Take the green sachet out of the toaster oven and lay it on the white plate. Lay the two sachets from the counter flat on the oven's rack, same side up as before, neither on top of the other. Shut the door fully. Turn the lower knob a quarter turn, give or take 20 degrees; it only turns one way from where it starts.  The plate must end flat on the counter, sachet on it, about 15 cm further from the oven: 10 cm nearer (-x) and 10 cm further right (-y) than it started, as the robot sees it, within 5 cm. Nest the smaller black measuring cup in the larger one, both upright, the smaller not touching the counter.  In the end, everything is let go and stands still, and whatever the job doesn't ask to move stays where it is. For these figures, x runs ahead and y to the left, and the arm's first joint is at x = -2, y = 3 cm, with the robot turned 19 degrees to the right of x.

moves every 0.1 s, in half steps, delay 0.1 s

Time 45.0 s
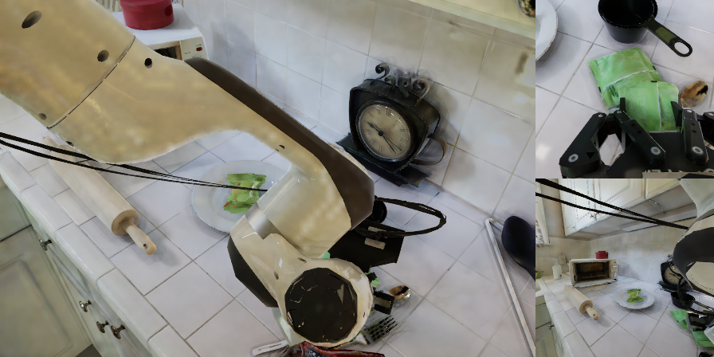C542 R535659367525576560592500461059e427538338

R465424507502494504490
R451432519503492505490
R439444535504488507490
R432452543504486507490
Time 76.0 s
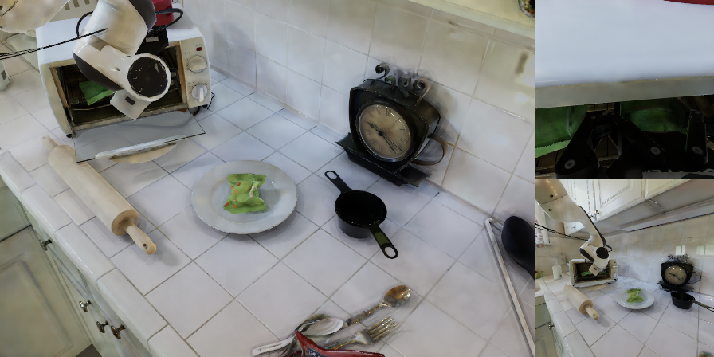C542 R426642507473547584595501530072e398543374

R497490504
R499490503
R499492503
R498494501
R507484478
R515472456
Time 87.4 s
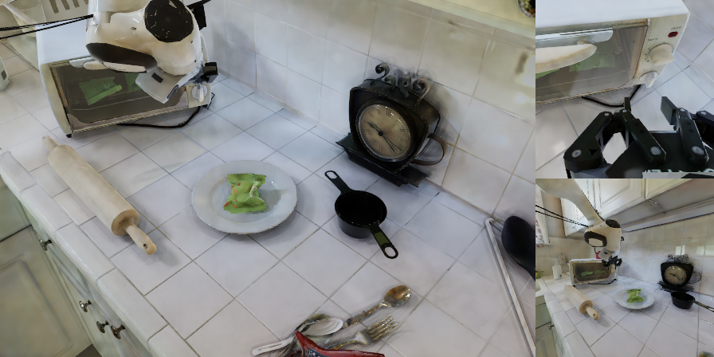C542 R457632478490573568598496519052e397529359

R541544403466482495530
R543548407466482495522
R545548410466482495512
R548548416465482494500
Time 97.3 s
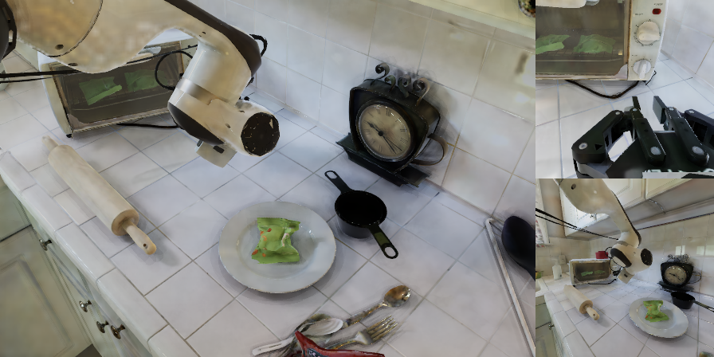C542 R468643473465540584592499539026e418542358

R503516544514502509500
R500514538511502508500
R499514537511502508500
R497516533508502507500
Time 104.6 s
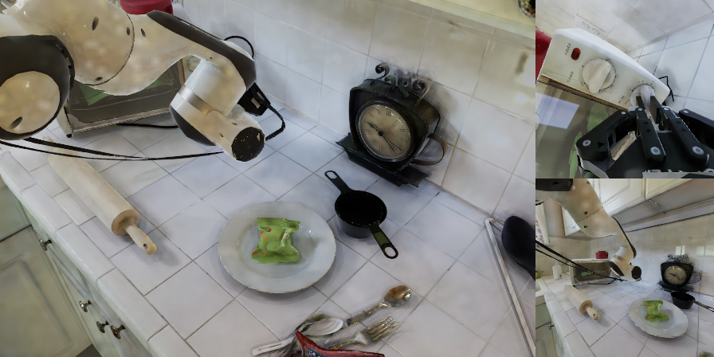C542 R460648497463524590550587497015e423559368

R508502507465524584490
R506502508470522575490
R506502508473518564490
R506504508482512543490
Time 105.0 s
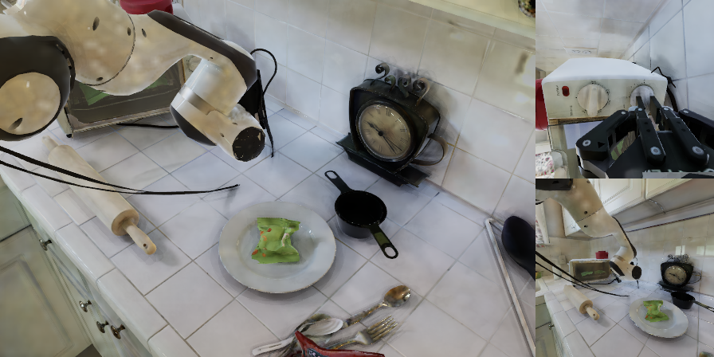C542 R461648497463524590511597478015e423558368

R505504509490508524490
R505504509495504512490
R505504509498502505490
R505504509
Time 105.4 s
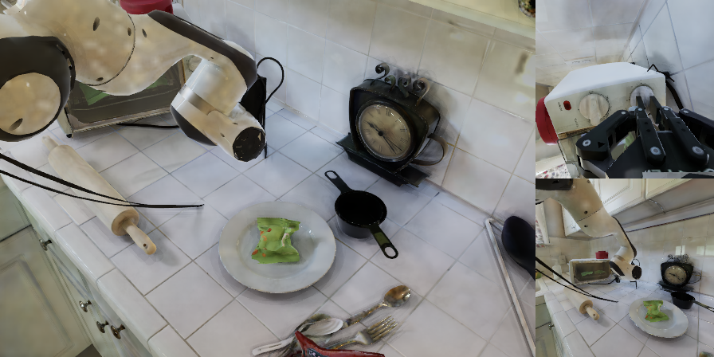C542 R461648496464525590496596472014e423558368

R505504509
R505504509
R505504509
R505504509
R505504509
R505504509
R505504509
R505504509
R505504509500500500514
R505504509500500500513
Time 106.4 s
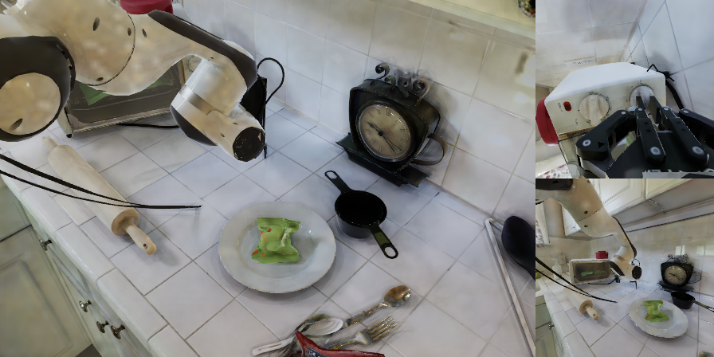C542 R461648496464525590496596472014e423558368

R505504509500500500513
R498506505501500502505
R494508501
R495510498
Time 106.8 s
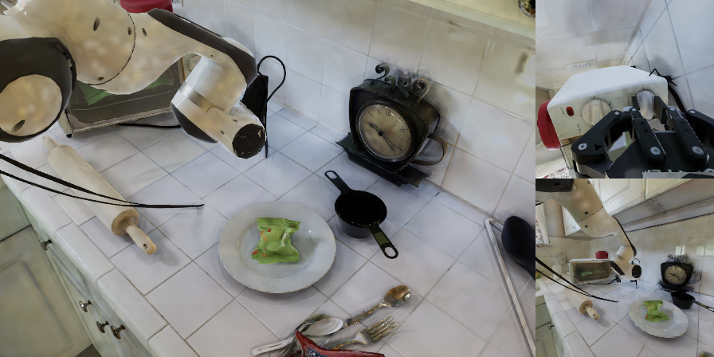C542 R462647498465525590496596472028e423559368

R498506496
R498500496
R498498496
R496496497
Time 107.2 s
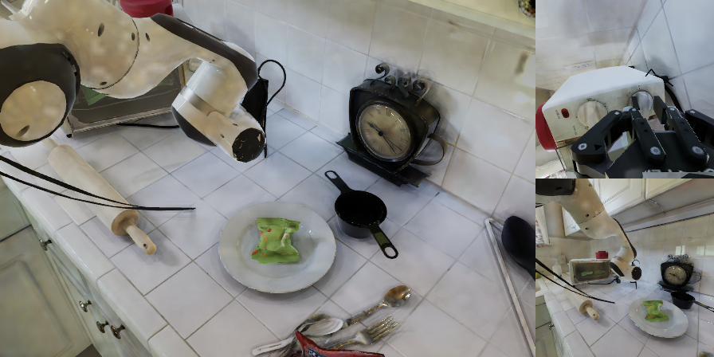C542 R462649498465524590494596472028e424560368

R495496498
R502492478
R511488460
R519476442500498500540
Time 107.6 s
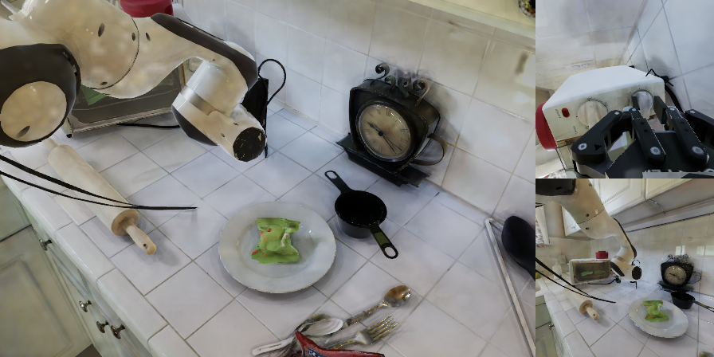C542 R462649498465525590495596472028e424560367

R521466428500498500540
R518452418500498500540
R513444414500498500540
R509440414499498498539
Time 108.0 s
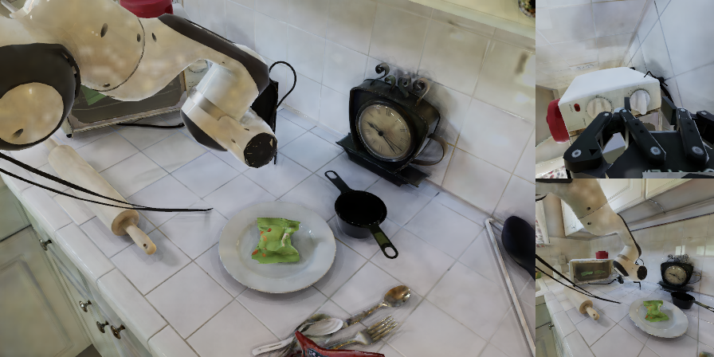C542 R467646492465524591495596473048e426558364

R506438413497498499530
R497454431497498499521
R490468451497498499512
R483484468
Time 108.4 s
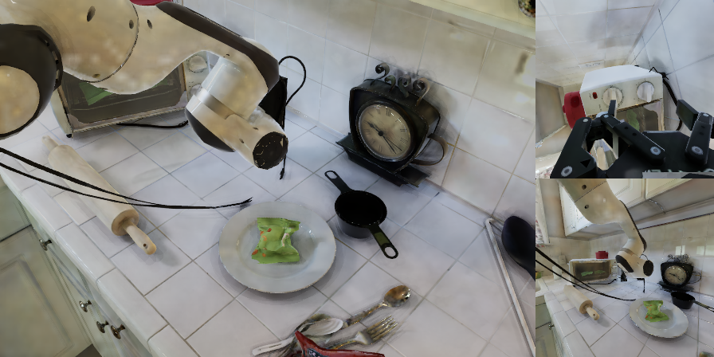C542 R472638482465524591496596473086e426550358

R480492479
R482494483
R483494484
R488492486
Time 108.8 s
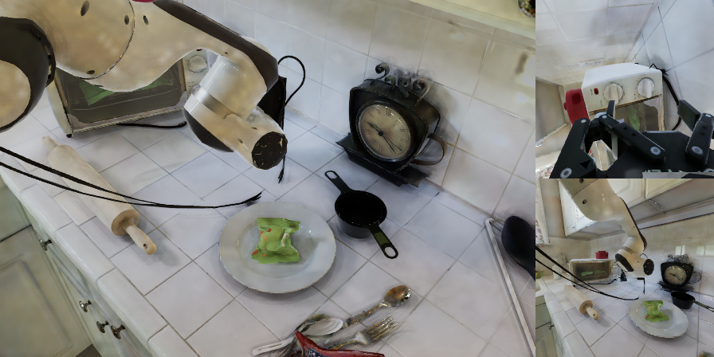C542 R470638480464524590495596472087e425548357

R493492490
R497494495
hold
hold
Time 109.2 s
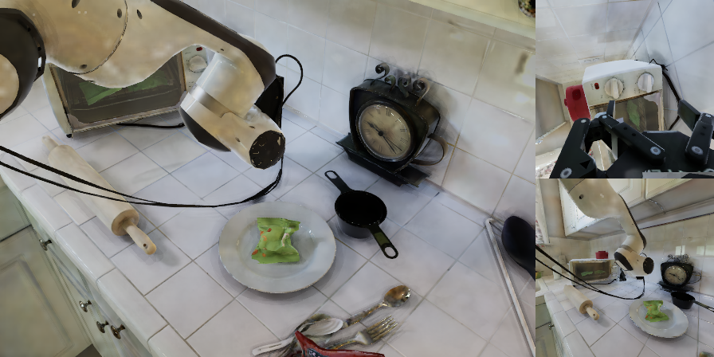C542 R469637478464525590496596472087e424546357

R502502504
R502504504
R503502505
R505502504
R505502504
R505502504
R505502504
R505502504
R505502504
R505502504
R502502504
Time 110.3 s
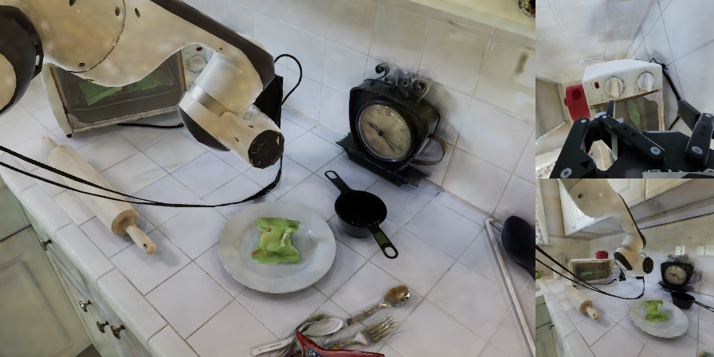C542 R469636478464525590496596471087e423546357

R502502504
R502500504
R502500504
hold
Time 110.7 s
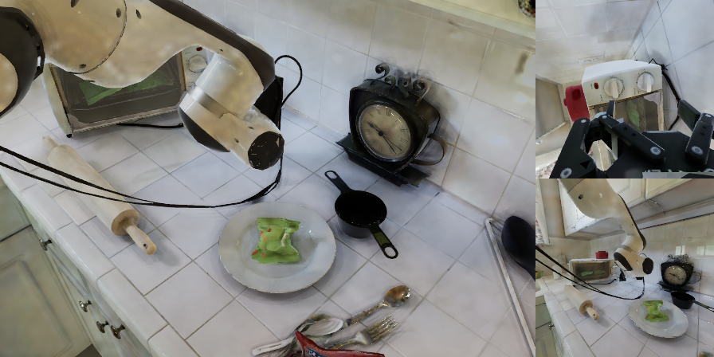C542 R469637478464525590496596472087e424546357

hold
hold
hold
hold
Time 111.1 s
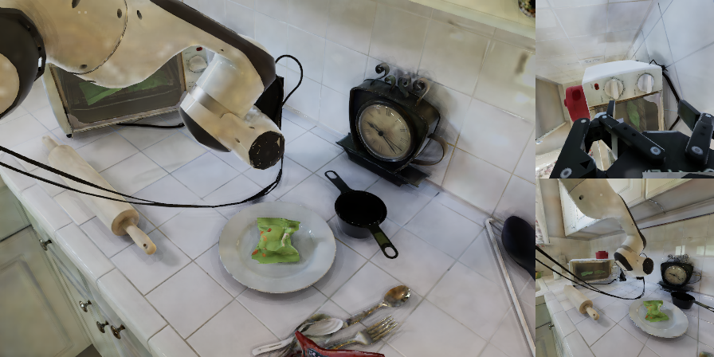C542 R469637478464525590496596472087e424546357

done
